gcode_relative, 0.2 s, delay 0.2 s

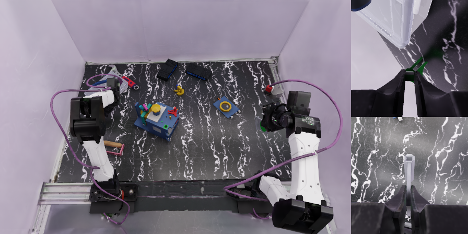R 228 -315 205, 62 17 -77, 26 -97 0, 5. L 371 445 41, 18 65 -74, -40 -64 -66, 11. Camera -178 29 962, 50 1 -87, -1 -100 -1

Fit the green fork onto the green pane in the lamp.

T1 G91 G1 X0.0 Y0.0 Z0.0 A0.0 B0.0 C0.0 S0.0
T2 G91 G1 X0.1 Y0.2 Z-0.2 A0.1 B-0.4 C-0.1 S0.0
